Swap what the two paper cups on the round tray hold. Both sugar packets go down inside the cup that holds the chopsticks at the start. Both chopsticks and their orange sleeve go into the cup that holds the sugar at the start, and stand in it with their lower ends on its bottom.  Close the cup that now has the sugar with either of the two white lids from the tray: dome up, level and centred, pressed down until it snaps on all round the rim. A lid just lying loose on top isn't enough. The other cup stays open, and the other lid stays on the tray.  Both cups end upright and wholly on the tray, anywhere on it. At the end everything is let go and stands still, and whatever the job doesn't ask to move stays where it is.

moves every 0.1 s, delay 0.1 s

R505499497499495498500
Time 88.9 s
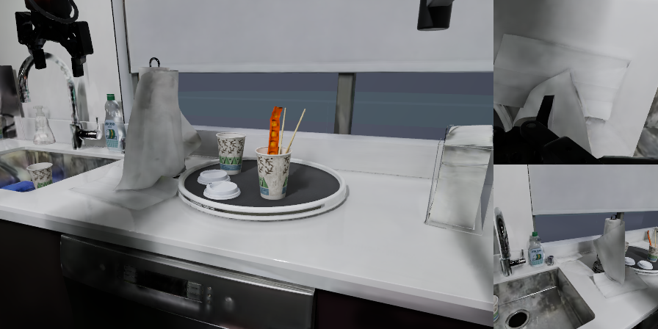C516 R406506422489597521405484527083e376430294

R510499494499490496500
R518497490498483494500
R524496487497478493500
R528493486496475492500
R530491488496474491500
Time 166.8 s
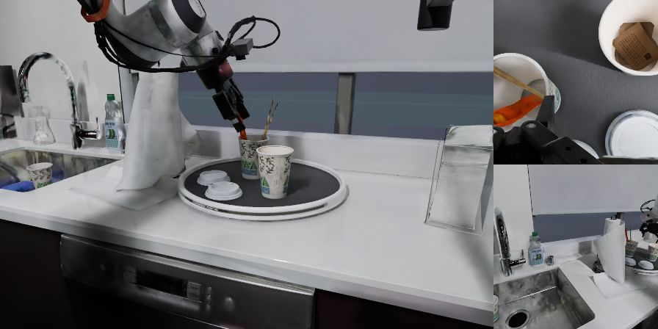C516 R500537447546588510485519403083e411433351

R472529477498517522500
R473533483498517522500
R474535488498517523500
R476535493498516522500
R479532498499514520500
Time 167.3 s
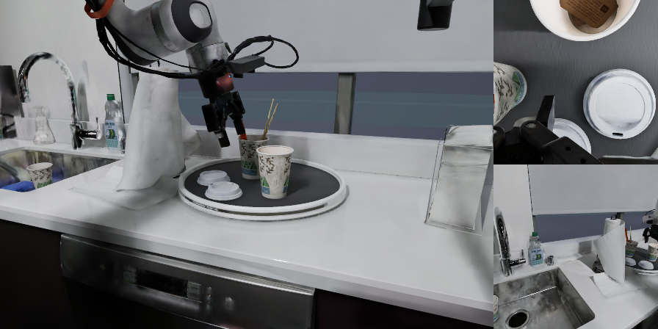C516 R493546441526596503459514410083e413434351

R481527501499512517500
R484520501499508514500
R484516501498507512500
R484513501498506512500
R484512501498505511500
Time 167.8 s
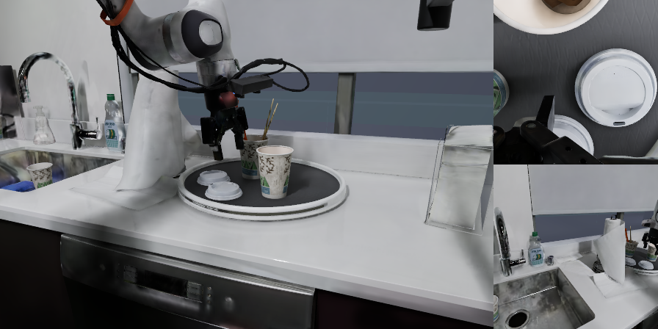C516 R491554442513599501446508416083e419438354

R484511501499504511500
R485512501499504511500
R484512500499504511500
R485510500499503510500
R486507499498502508500
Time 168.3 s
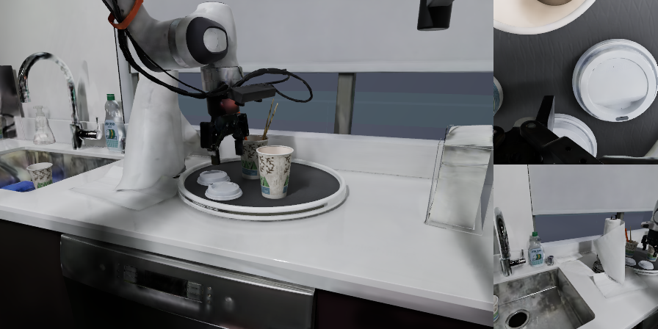C516 R489558442507600501440505420083e421440356

R487504499498501507500
R487502499498500507500
R487501498498500506500
R486501498499499506500
R489501498499499505500
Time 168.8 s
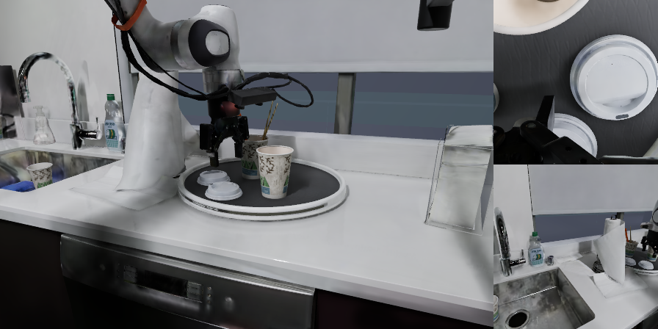C516 R488559443504600500438503421083e422440356

R493501498499499504500
R497501498
hold
hold
hold
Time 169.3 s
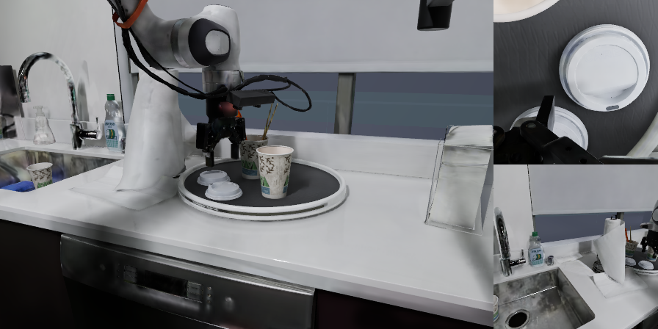C516 R486559442500600499439499421083e423441356

hold
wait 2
R501512499
R502521498
R503523498
R505526498
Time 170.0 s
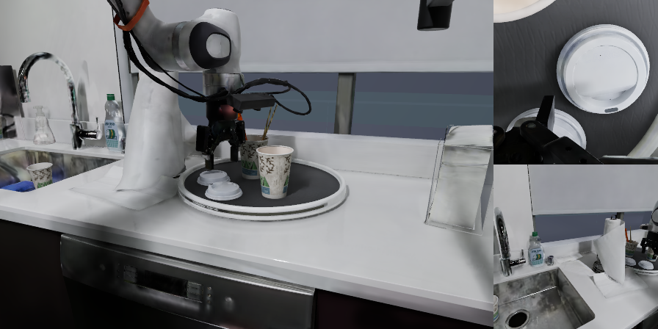C516 R485562442498600499439497421083e424442357

R506524499502500497500
R507522499502499497500
R507517498501499496500
R506515497500499496500
R506513497500499496500
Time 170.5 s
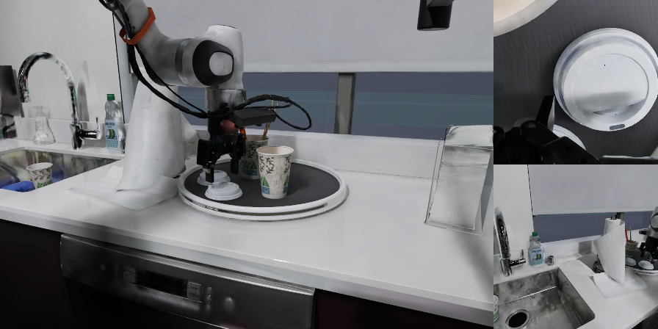C516 R485569442496600500439497421083e427445358

R505512497500499496500
R505512497501499496500
R505512497501499495500
R505511497500499495500
R505509496500500495500
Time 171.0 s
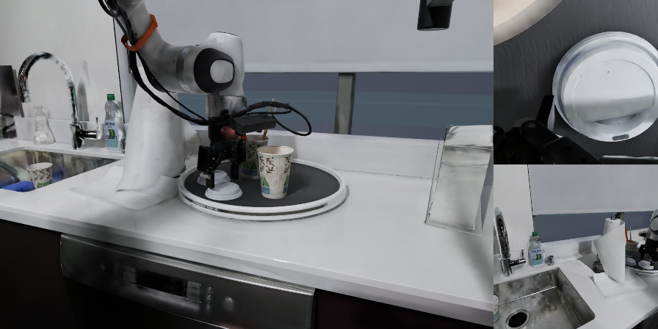C516 R485573442496600500439497421083e428446359

R504506496500500496500
R505504497500500495500
R504503497500500495500
R504503497500500495500
R504503497500500495500
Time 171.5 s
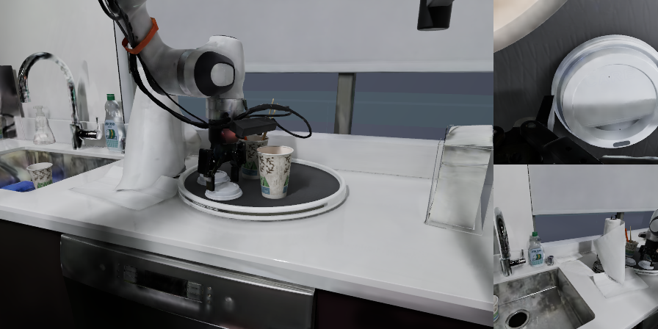C516 R486574442496600500439498421083e429446359

R502502497500500496500
R500501497
R499499498
R499497498
R499496498
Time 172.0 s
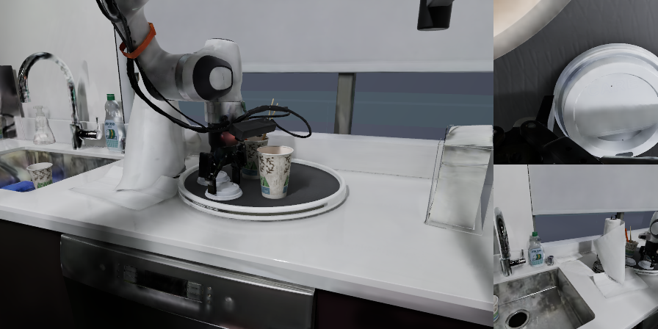C516 R486576441500600500440500420083e428446359

R500496498
R500496498
R500498499
R499499499
hold
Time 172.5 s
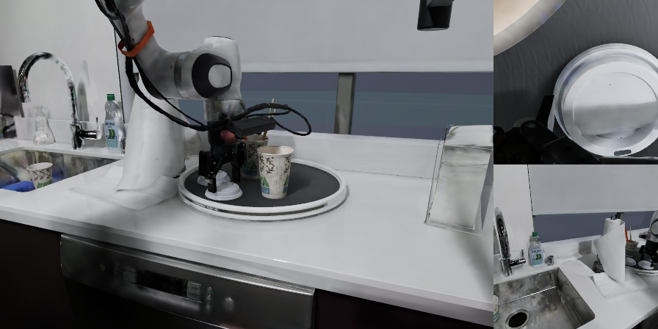C516 R487574441501600500439500420083e428446359

hold
hold
R500500500500500501480
R500500501500500501480
R500500501500500501483
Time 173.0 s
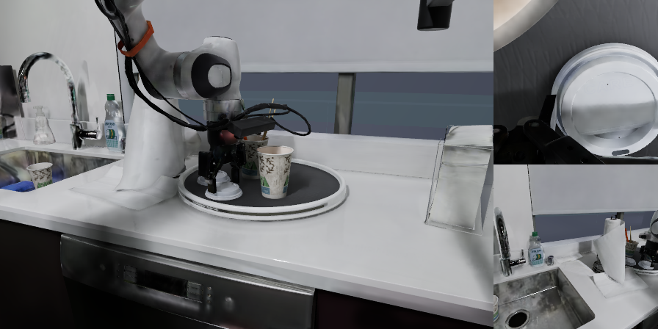C516 R486574441501600500439500420077e428446359

R500500500500500501491
R499487500500500501491
R499474500500500501491
R498456500
R497442500
R500431501
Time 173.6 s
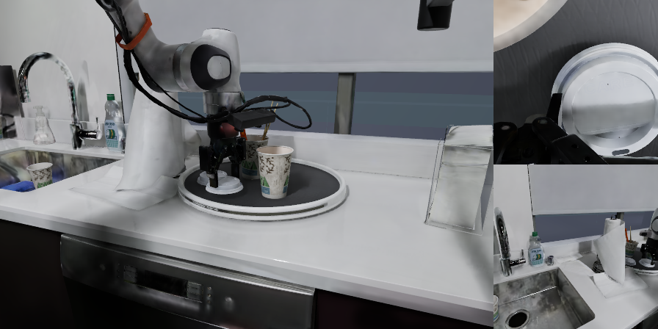C516 R487568441502600499439501421073e425443358

R505425501
R517427500
R528431500501499503490
R537448500501499503490
R540464502501499504490
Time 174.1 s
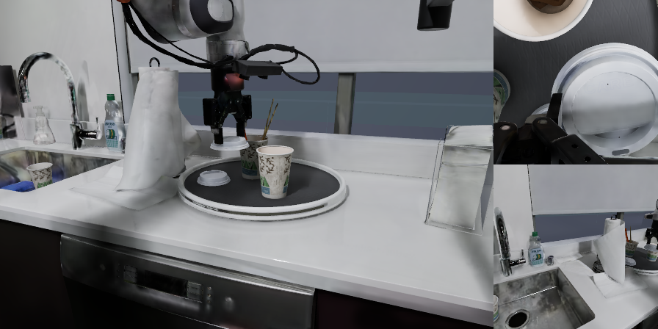C516 R492542440503600499438501421073e419437353

R539478504501499504490
R532489506501498504490
R530499508501498504490
R527504508501498504490
R525506508501498504490
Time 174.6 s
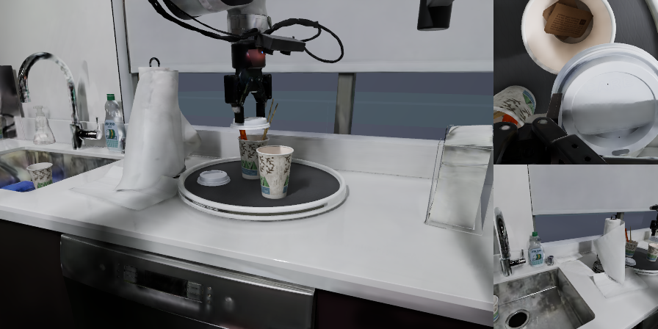C516 R503532438503600499438501422073e422439352

R524505507501498504490
R521504506501498503490
R519504505501498503490
R518504504501498503490
R517504504
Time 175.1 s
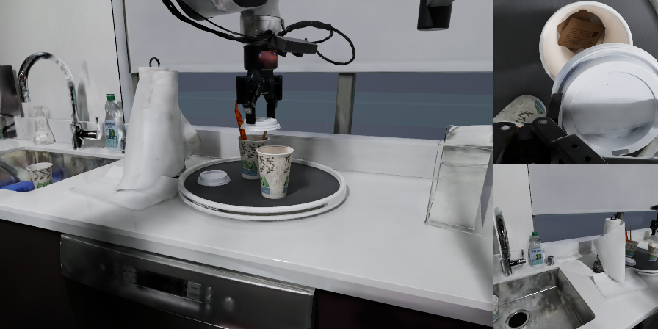C516 R509533439502600500438501422073e426442354

R517504504
R514504504
R512504504
R509503503
R508503503
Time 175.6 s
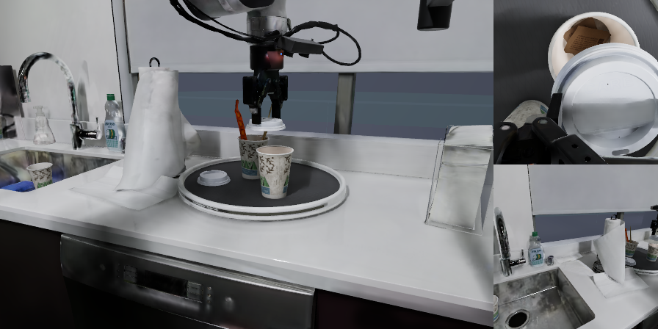C516 R512533439501600500438501421073e428444355

R507503502
R507503502
R506504502
R504503503
R502502503
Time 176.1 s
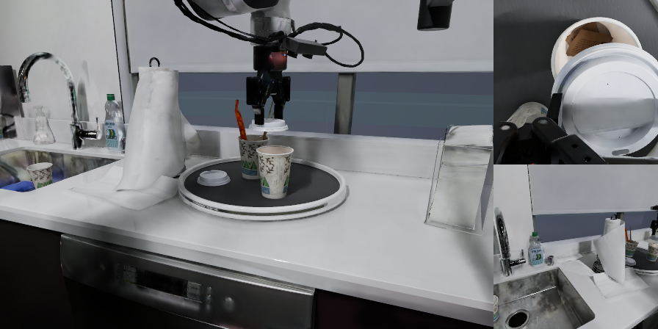C516 R514533439500600500439500421073e430445355

R499500503
R498498502
R497498501
R498498500
R498499499
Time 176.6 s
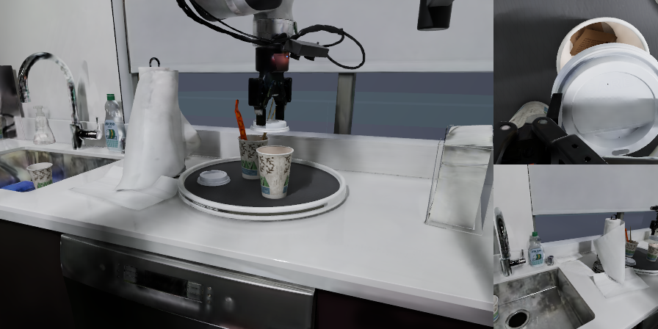C516 R514534440499600500440500420073e431446356

R499500498
R499500498
R499500498
R498500499
R498500499
R498500499
R498500499
R498500499
R498500499
R498500499
R498500499
R499499499
hold
R499498499
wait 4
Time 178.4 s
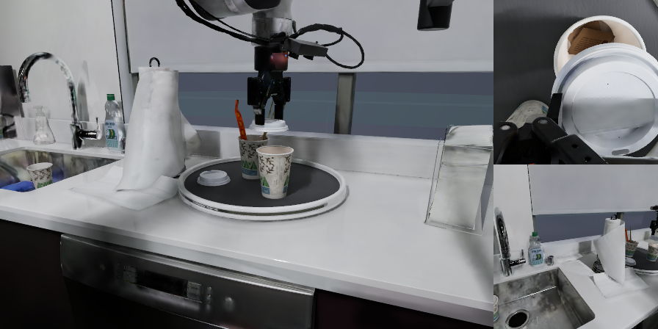C516 R513533440499600500440500420073e431446355

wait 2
R505510499
R507517498
R509521498
R511523500
R512522502
R512520504
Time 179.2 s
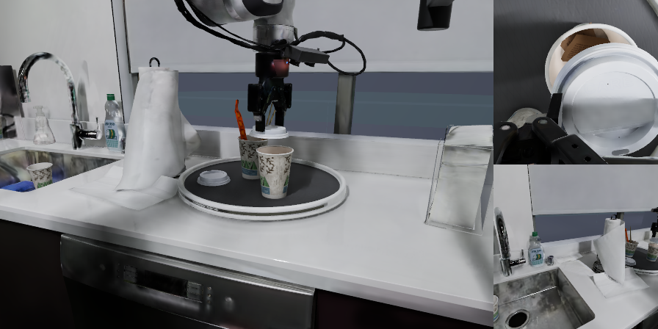C516 R514538438498600499439499421073e431446355

R511518505
R511516505
R511515504
R511515504
R511513503
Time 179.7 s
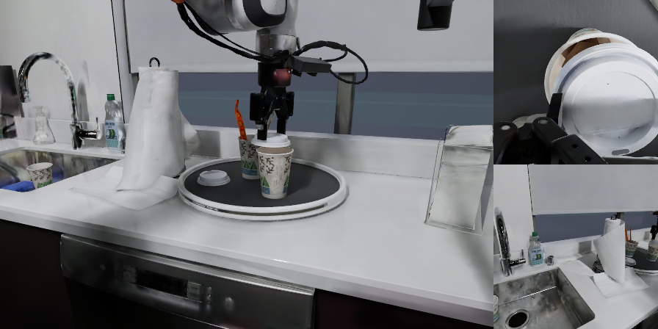C516 R515542437498600500438499421072e433448356

R510511504
R510509504
R509507504500498498490
R509506504500498498490
R509506504500498498490
R509506504500498498490
R508506504
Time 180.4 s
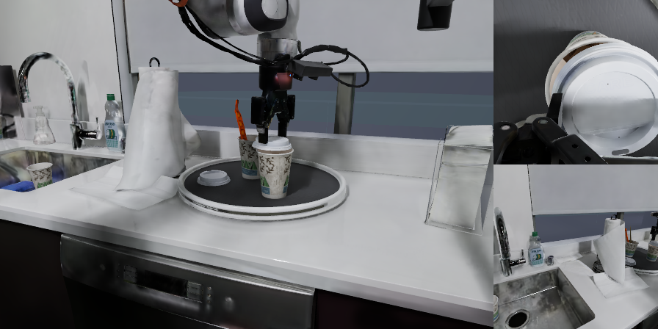C516 R516544437498600500438499422072e433448356

R507504503
R506502503
R504499503
R502498503
R500498502
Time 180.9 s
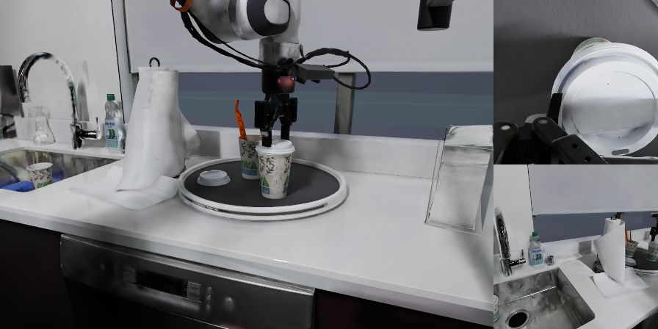C516 R518545438500600500439500421072e435449356

hold
hold
hold
R499500498
R499500498
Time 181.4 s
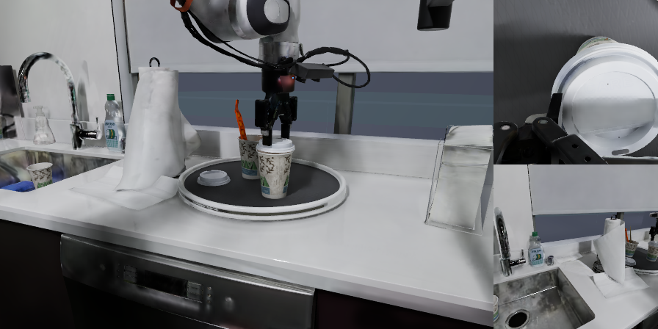C516 R518545439500600500439500420072e435450357

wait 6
R500502500
R500504500
R500507500
R500510500
R500512501
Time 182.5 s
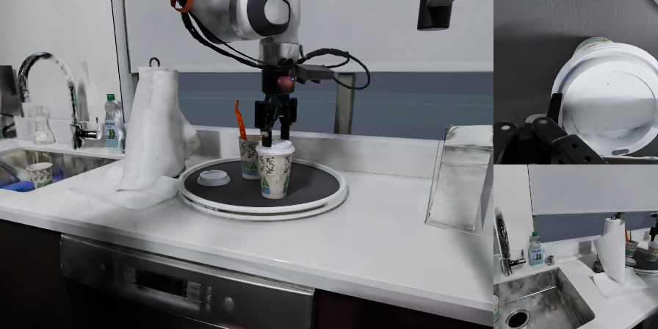C516 R517546438499600500439499420072e435450357

R501511501
R501510501
R501509501
R502508501
R502506501
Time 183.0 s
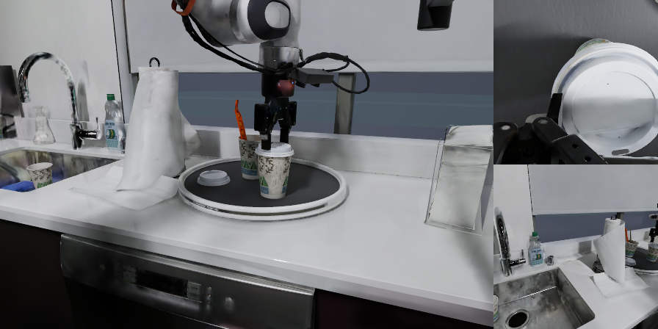C516 R517547438498600499440498420072e435450357

R502506501
R502506501
R501506501
R500506500
R498506500
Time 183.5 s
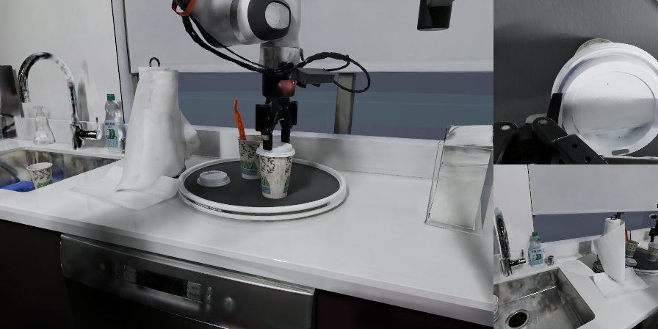C516 R518547439500600500440500420072e435451357

R498506499
R497506499
R497506499
R497505499500501500514
R497505499500501500511
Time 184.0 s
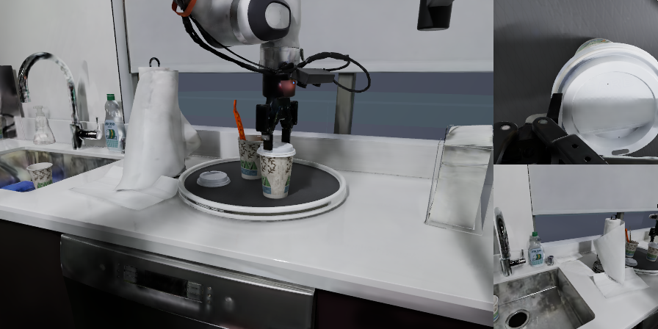C516 R518547439500600500440500420072e435451357

R497505499500501500511
R498502499
R499486499
R499474499
R500456499
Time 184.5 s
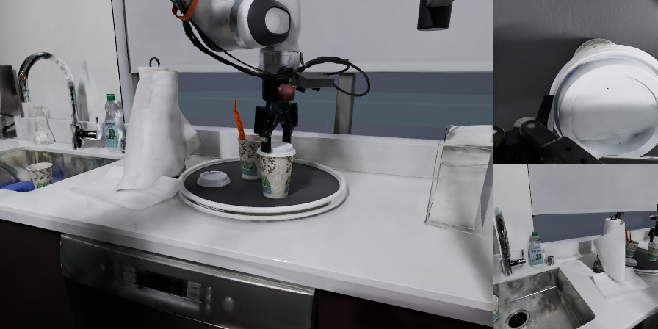C516 R518549439500600500439500421084e435451357

R500440499
R498431498
R496429498
R494448499
R493467499
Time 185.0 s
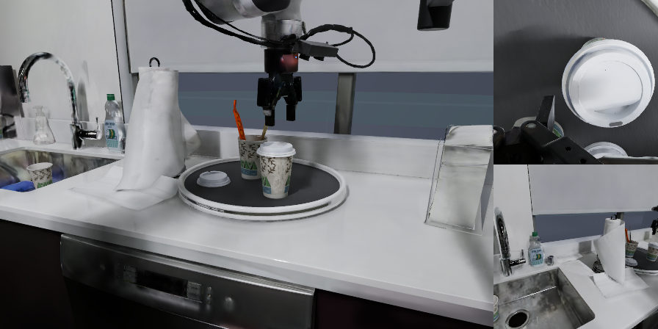C516 R520532439503600500439502421083e433448356

R492483499500499503500
R492491500500499504500
R492492500500499504500
R493492500500499504500
R494492501501499503500
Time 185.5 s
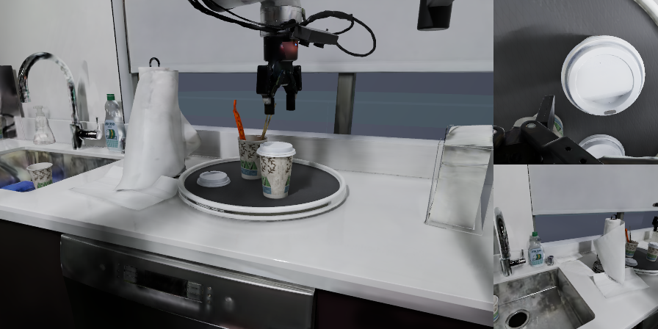C516 R519528438502600499439501421083e432447356

R497493502
R498496501
hold
hold
R501501498
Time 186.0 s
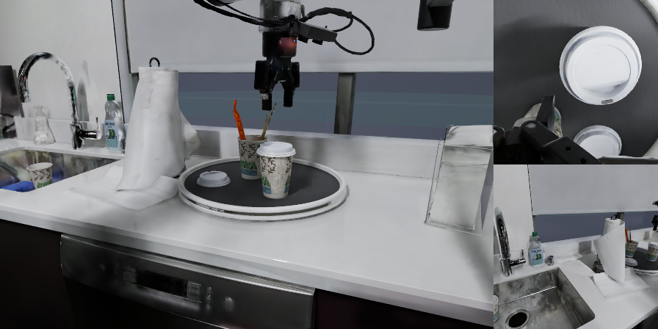C516 R518526439500600500439500421083e432447356

hold
hold
hold
hold
hold
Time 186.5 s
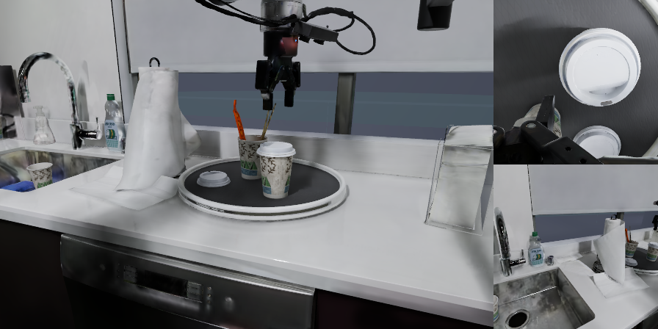C516 R518526438500600500439500421083e432447355

hold
hold
hold
hold
hold
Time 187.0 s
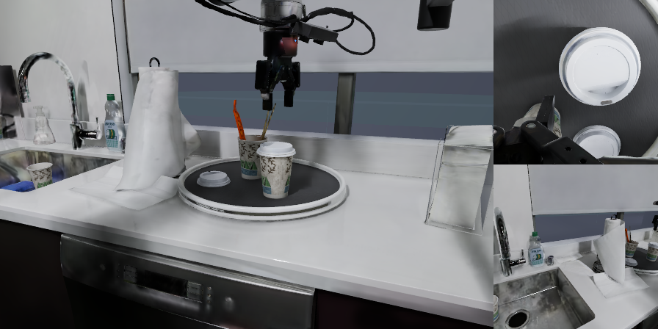C516 R518526438500600500439500421083e432447355

hold
hold
hold
hold
hold
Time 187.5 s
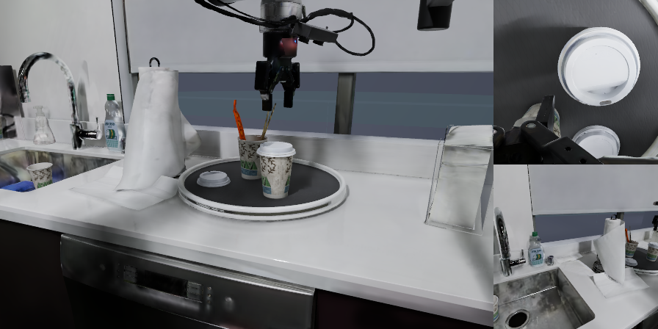C516 R518526438500600500439500421083e432447355

done
